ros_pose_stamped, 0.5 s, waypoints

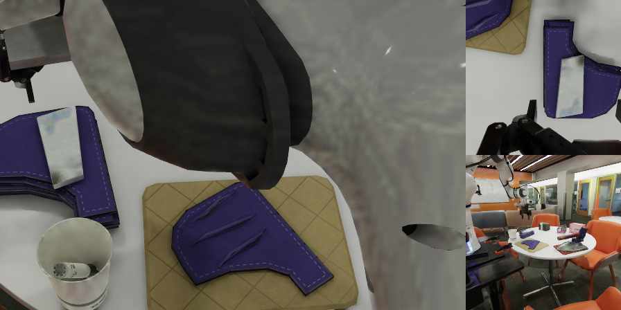R 601 310 192, -1 0 -100, -24 97 0, 87. Camera -14 191 871, 60 -9 -79, -5 -100 8
pose: {position: {x: 0.6007, y: 0.3104, z: 0.1915}, orientation: {x: 0.121, y: -0.993, z: 0.002, w: 0.003}}
gripper: {position: 0.0868}

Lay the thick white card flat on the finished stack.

finished: true
